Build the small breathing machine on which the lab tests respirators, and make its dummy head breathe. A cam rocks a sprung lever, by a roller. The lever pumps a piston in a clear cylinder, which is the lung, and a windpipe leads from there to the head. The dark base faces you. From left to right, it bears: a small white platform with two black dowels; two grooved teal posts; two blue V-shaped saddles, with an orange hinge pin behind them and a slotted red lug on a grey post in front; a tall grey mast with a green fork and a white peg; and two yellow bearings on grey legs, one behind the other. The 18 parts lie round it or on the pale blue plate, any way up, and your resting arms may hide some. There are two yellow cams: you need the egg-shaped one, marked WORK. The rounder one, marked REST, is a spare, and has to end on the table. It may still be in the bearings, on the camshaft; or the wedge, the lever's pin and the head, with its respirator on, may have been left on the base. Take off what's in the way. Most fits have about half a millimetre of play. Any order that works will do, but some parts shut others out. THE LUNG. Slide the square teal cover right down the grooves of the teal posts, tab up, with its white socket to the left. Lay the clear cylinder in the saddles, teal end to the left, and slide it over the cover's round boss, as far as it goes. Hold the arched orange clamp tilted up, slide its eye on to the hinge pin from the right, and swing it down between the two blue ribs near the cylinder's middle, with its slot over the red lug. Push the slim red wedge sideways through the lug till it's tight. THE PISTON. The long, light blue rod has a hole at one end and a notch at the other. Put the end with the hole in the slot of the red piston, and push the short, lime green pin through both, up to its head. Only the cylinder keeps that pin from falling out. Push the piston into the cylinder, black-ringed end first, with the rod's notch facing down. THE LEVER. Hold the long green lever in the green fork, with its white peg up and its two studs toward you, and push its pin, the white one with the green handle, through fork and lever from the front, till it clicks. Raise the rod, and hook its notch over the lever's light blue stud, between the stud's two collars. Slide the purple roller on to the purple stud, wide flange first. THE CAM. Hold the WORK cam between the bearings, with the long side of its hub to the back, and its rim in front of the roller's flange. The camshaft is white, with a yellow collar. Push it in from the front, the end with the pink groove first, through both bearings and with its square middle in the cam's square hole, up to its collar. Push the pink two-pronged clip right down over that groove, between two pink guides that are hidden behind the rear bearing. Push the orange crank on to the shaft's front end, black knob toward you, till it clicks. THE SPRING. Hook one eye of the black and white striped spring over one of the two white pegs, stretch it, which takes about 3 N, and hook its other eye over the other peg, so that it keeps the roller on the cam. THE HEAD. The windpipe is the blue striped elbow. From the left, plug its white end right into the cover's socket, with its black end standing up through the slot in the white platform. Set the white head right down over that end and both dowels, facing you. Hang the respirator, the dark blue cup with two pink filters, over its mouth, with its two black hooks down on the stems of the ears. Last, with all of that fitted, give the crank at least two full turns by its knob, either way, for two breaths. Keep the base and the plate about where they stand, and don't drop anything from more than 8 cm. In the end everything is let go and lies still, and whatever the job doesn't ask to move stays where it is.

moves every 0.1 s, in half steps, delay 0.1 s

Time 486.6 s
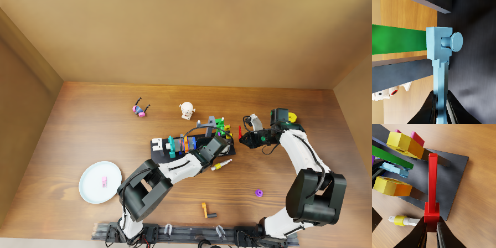C561 R560696339446580526581542541011 L524707344512568572513571431011

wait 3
L507492505502500499490
L512484508
L513484507
L515484509503500498490
L519482508503500498490
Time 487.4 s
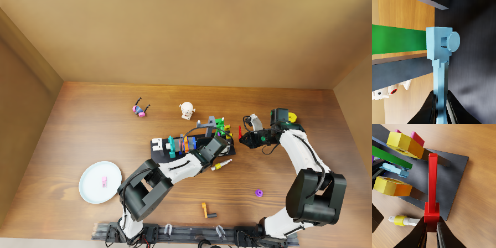C561 R560696339446580526581542541011 L523707344510569572511571430011

L521482507
L524482504503502498490
L525482503
L527482504
L527482504503504498490
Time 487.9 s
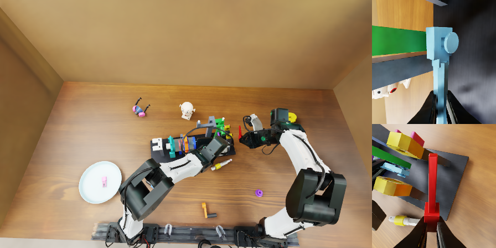C561 R560696339446580526581542541011 L523708344508569572510571430011

L525482503
L527482504
L522486503503502498490
L514492502
L502496503500500500490
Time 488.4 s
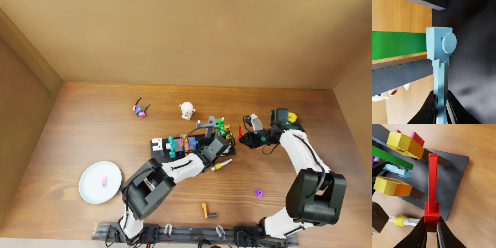C561 R560696339446580526581542541011 L524708344509569572509571430011

L497500502
L494504502
L494502502
L494504502
L494504502
L494504502
L494504502
L494504502
L494504499
L496504498
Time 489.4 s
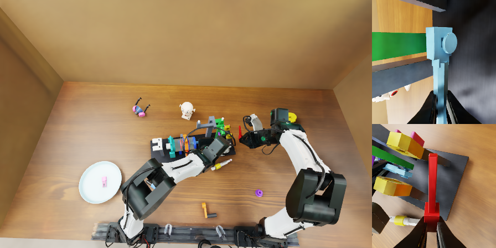C561 R560696339446580526581542541011 L525708344509569572509572431011

L495504497
L496504498
L496502498
hold
hold
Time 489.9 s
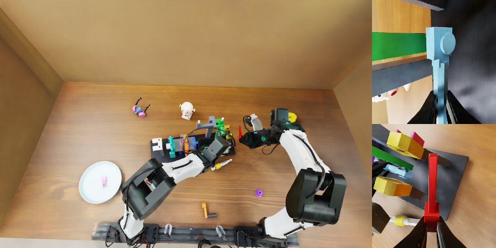C561 R560696339446580526581542541011 L524709344509569572508572431011

hold
hold
L499500498497498500521
L499500498497498500521
L500498500499498498516
L502496503
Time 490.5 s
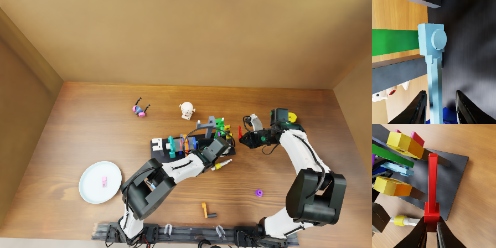C561 R560696339446580526581542541011 L524709343508570571507571430030

L502496503
L502496503
R497452505508494494490 L502468483502500496500
R493402511517490486490 L503440465505500493500
R488372502522484480490 L491416453504498489500
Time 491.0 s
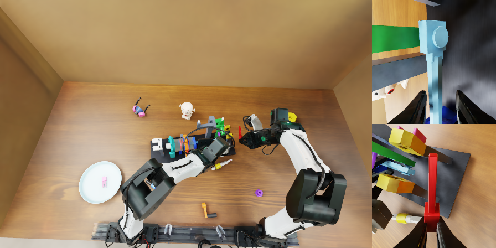C561 R560693338446581523581542541011 L522708342507571570508570429031

R486364488521480475490 L483404452504498486500
R478382459514474473490 L447406465500490484500
R472400446509470470490 L419412478498482484500
R473422447510470471490 L415426486496480482500
R478438456512470473490 L420436492496480482500
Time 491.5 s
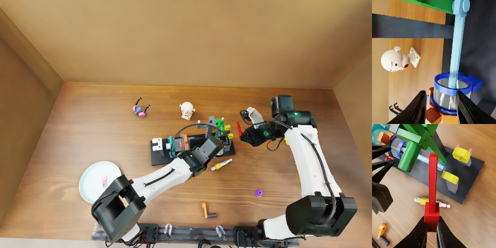C561 R553669329453586518577529557011 L510689336507570571520569430031

R485454461510474477490 L434452488493486485500
R487464467508474478490 L439456487493486485500
R485468471508474478490 L439454490496486482500
R485470471511472478490 L440448492498486481500
R484482480508472478490 L437446491498484481500
